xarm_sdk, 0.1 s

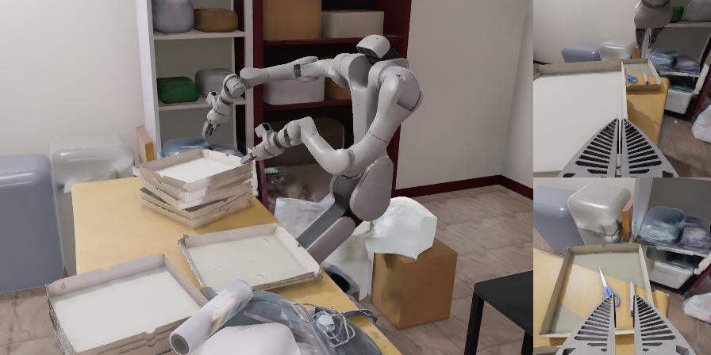R 396 -779 215, 23 -57 -79, -93 -37 0, 30. L 337 -411 188, 38 -75 -54, -90 -42 -6, 4. Camera 1007 1685 919, -33 -88 -34, -94 35 0
right.set_servo_cartesian([395.8, -778.6, 215.0, -179.9, -37.7, -68.1])
right.set_gripper_position(214)
left.set_servo_cartesian([336.6, -411.3, 188.2, -174.1, -57.2, -70.0])
left.set_gripper_position(26)

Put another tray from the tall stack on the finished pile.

right.set_servo_cartesian([395.8, -778.6, 214.9, -180.1, -37.7, -68.0])
right.set_gripper_position(217)
left.set_servo_cartesian([343.7, -419.3, 176.8, -171.1, -58.8, -72.9])
left.set_gripper_position(0)
